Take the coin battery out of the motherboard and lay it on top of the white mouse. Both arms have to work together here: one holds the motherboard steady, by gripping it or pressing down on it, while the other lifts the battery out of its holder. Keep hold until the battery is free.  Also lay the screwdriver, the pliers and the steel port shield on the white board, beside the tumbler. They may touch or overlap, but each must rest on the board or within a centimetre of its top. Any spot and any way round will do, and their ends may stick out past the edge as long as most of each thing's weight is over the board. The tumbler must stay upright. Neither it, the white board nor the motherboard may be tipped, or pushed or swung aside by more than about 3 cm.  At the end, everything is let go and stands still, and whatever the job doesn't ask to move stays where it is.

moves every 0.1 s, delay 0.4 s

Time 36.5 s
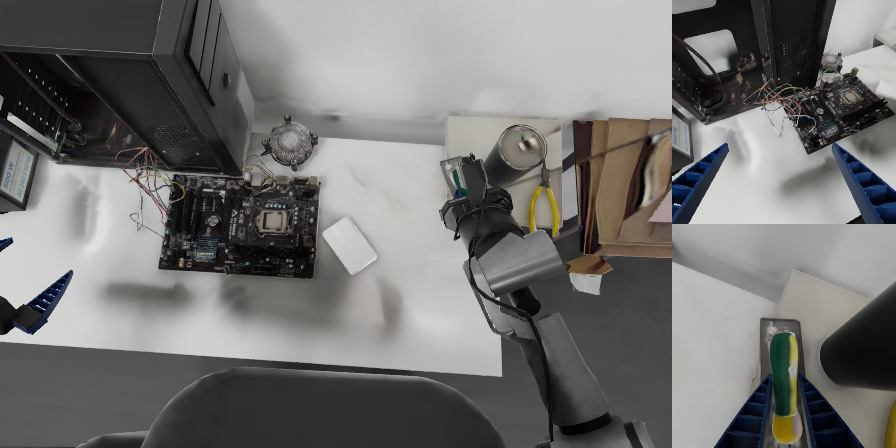C576 R565713322502574567594476523025e580649213 L394663280536558573589502454101e401639177

hold
R501501501500501500516
R501501500500501500516
R501500500500501500513
hold
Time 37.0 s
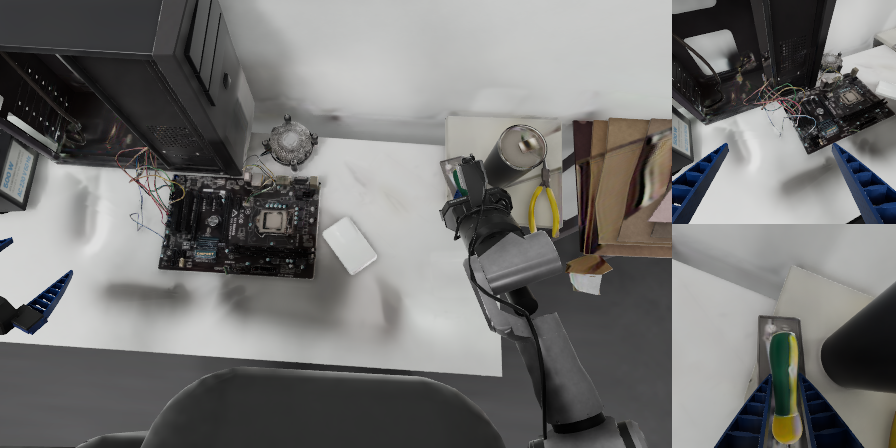C576 R566714322503574567594476523025e578650213 L394663280536558573589502454101e401639177

hold
hold
hold
hold
hold
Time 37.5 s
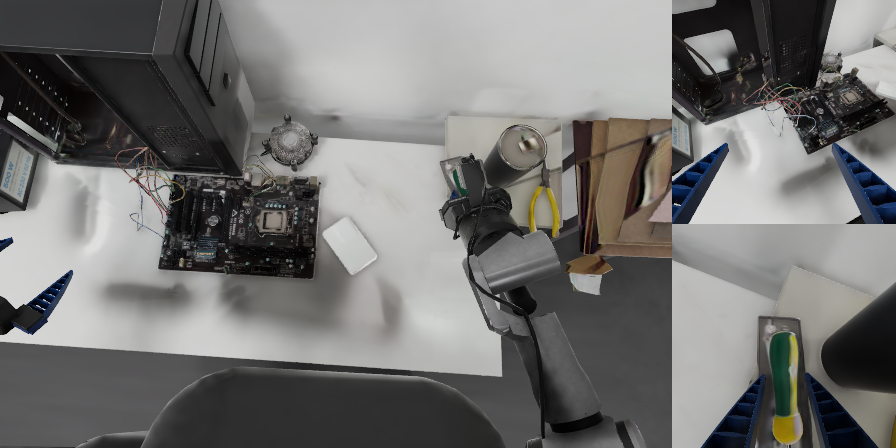C576 R566715323503574567594476522039e578650213 L394663280536558573589502454101e401639177

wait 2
R499488499
R498475498
R492472498500497500500
R487476496500494499500
R476488492501489497462
R467499488501484497462
R475505489500488498475
R477503491500489497495
R470503489500485496500
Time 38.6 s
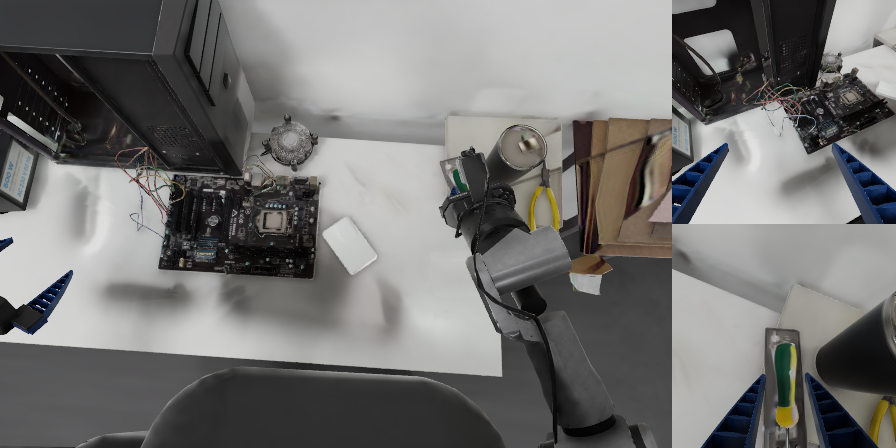C576 R562704321500574567593475527032e581648213 L394663280536558573589502454101e401639177

R475502491500488498500
R476502492501489498500e497502497
R469502490501485497500e496503498
R473503490500489499500
R475502491500489498500
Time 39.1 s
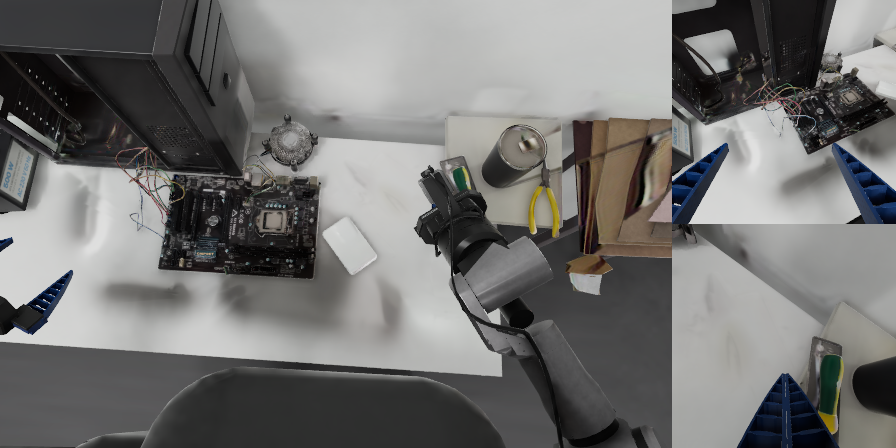C576 R548705316489574566583470548000e583647211 L394663280536558573589502454101e401639177

R469502490501485497500
R474502492501488498500
R476502492501489498500
R469502489501485497500
R475501491500488498500
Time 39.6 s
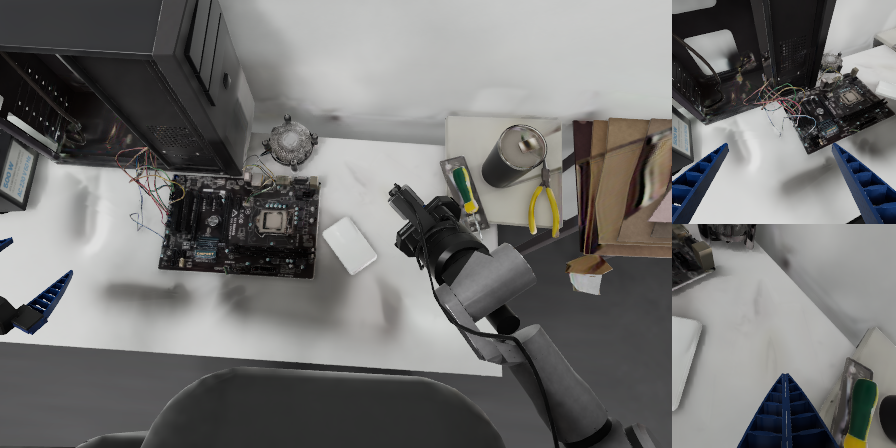C576 R535707312478575563569466564000e582648211 L394663280536558573589502454101e401639177

R475501492500489497500e495502506
R470502490501486496500e493503508
R473502491500489499500
R475502492500488498500
R470503490501485497500
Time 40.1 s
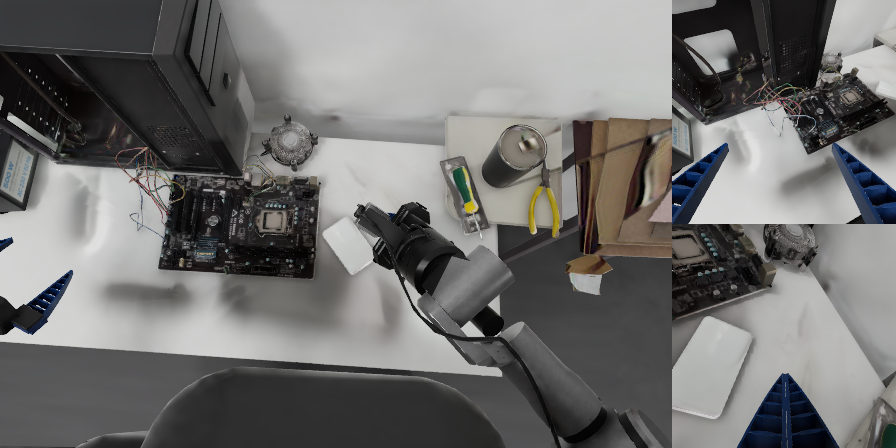C576 R522708307468575558552463577000e582647214 L394663280536558573589502454101e401639177

R476503492501489498500
R476503491501489498500
R470503489501485496500
R475502491500488498500
R477503494500489498500
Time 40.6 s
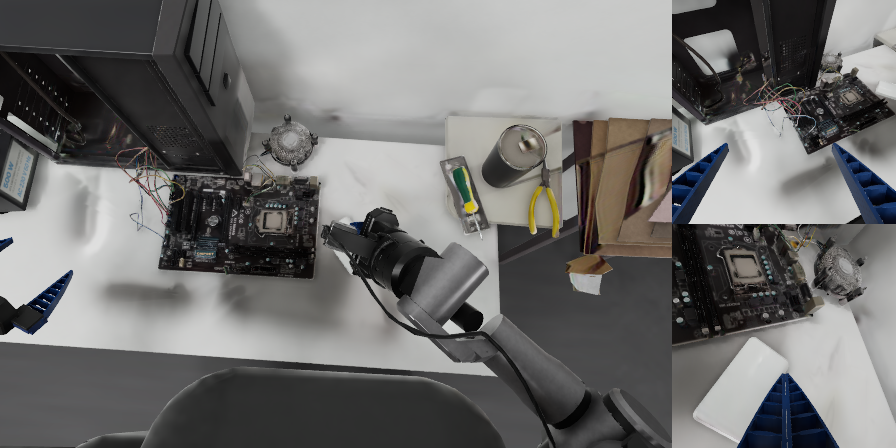C576 R508709303460576550532460586000e580648220 L394663280536558573589502454101e401639177

R475505494501488497500
R474503494501488497500e487503512
R480504496500494499500
R484505499
R487505499
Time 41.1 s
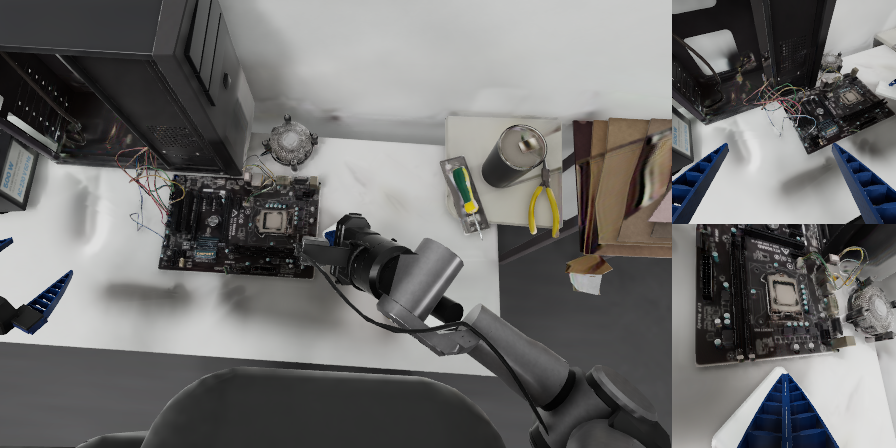C576 R496710299453578542512459590000e577648225 L394663280536558573589502454101e401639177

R489504499
R492504500
R493503500
R494502500
R494502499
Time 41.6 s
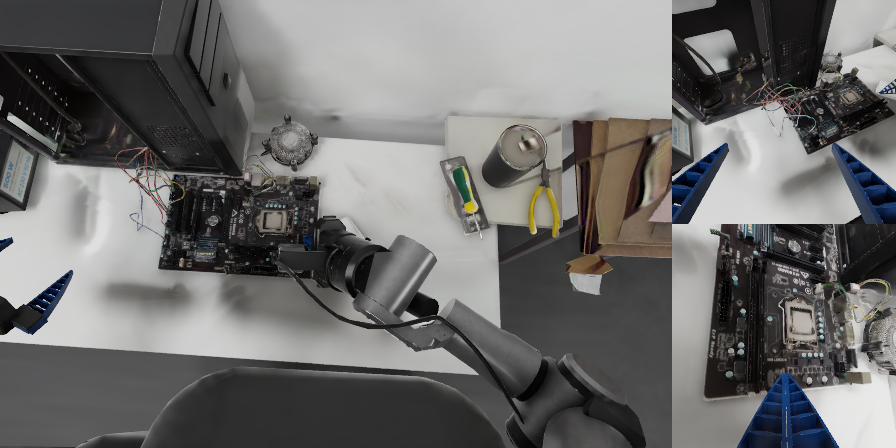C576 R486712297451578539504458591000e571650228 L394663280536558573589502454101e401639177

R495503500
R495503500
R497502500
R498501500
hold
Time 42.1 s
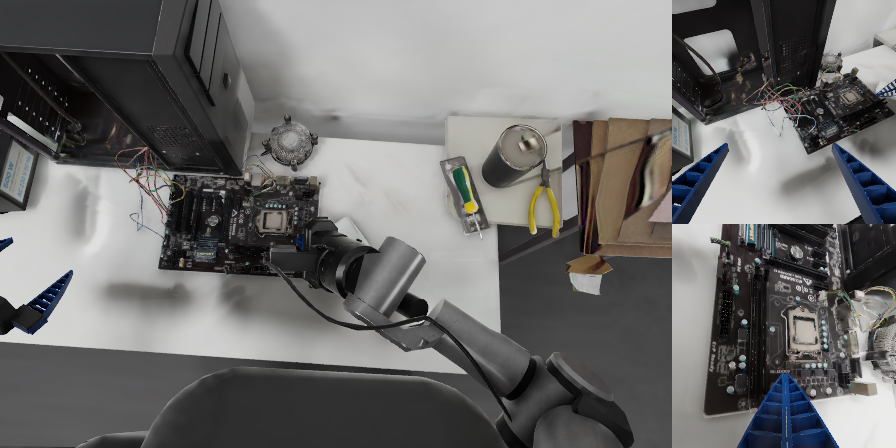C576 R483713297451578538504458591000e568651229 L394663280536558573589502454101e401639177

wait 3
L502501502e499501501
L507504506500502499500e498502506
L516509513499505498500e495505512
L524513520498508498500e492506519
L532516524498510498500e490508524
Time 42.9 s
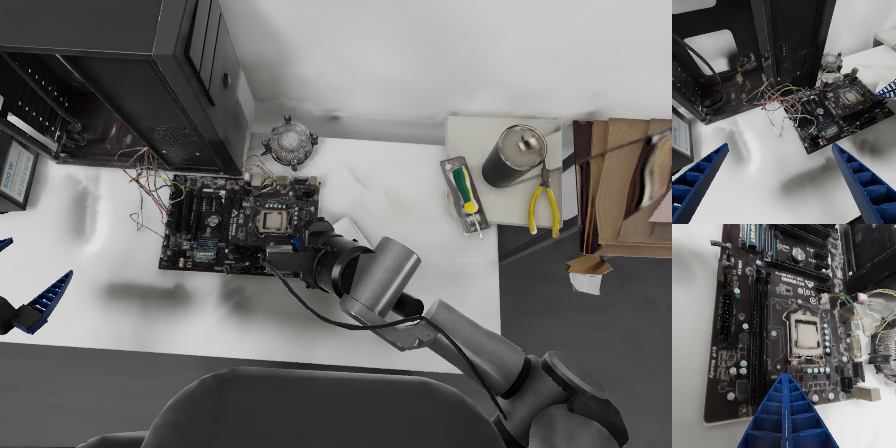C576 R482714297451579538504458591000e567651229 L394663280536558573589502454101e401639178

L538518527497512499500e490508528
L544521528496513500500e489508533
L549522527496515501500e489507536
L553524525496517502500e490505539
L553525522496517505500e490503542
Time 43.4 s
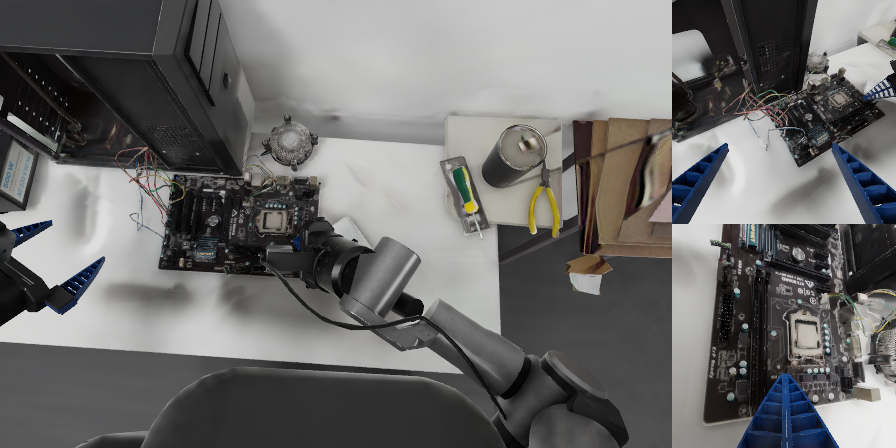C576 R482714297451579538504458591000e567651229 L405669288546559566583498444101e398642186

L551526518495518508500e491501543
L547527513495519510500e492498545
L540528509496518512500e493495543
L533529507497517514500e494492541
L524529505498516516500e495490540
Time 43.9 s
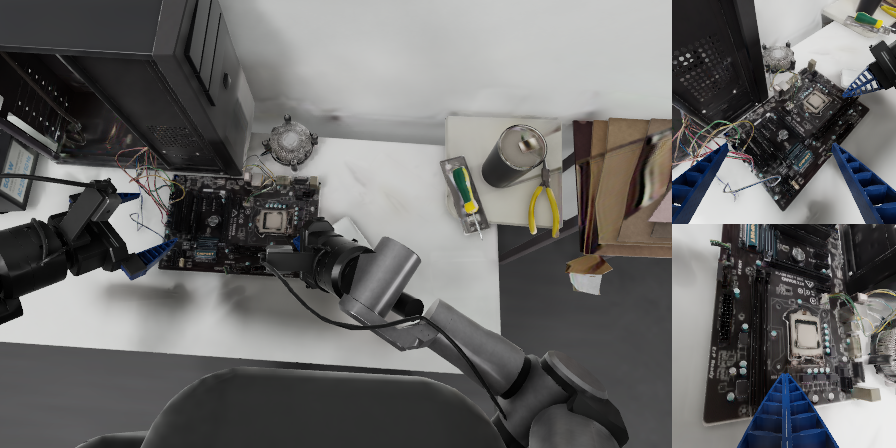C576 R482714297451579538504458591000e567651229 L430682300558567546564497424101e393644205

L514528504499515517500e496488537
L505526503499514518500e497486534
L497523504500512518500e497485531
L491520505501511517500e498486527
L486517506501510516500e498486523
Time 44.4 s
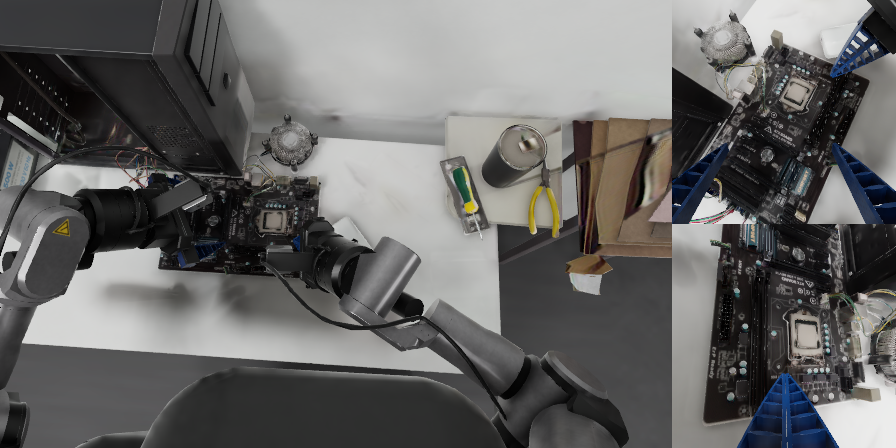C576 R482714297451579538504458591000e567651229 L447697304550583525539505408101e390641226

L485513506501508514500e499487519
L485509506502505511500e499489514
L488506505502504508500e499492509
L492504503501502505500e500495506
L497501502e500498503
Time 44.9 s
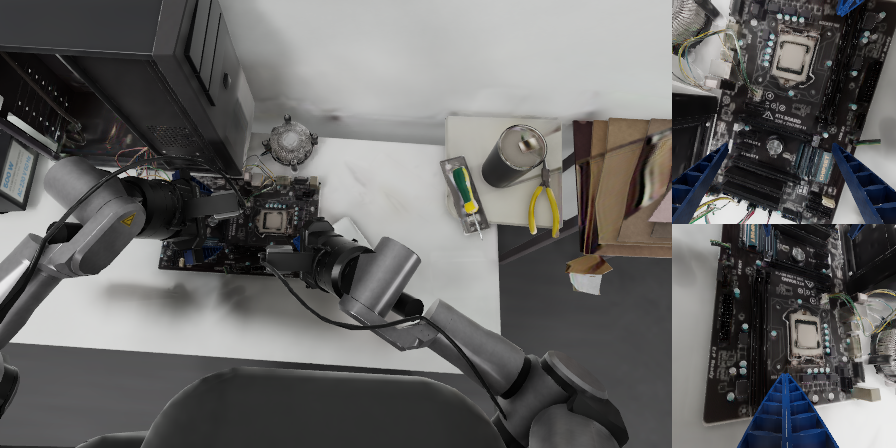C576 R482714297451579538504458591000e567651229 L443708306528594518517514402101e390634239

hold
hold
hold
hold
R501502501 L499503501497502504460
